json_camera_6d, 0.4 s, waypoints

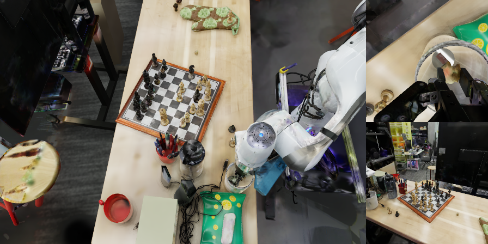R 203 188 1007, 3 46 89, -65 69 -33, 26. Camera 1101, -1 -46 -89
{"arm": {"position": [0.203, 0.188, 1.007], "rotation": [0.763, 0.564, -0.316, -0.646, 0.687, -0.333], "gripper": 0.026}}

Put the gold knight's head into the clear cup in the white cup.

{"arm": {"position": [0.201, 0.194, 1.021], "rotation": [0.764, 0.571, -0.301, -0.646, 0.679, -0.349], "gripper": 0.000}}
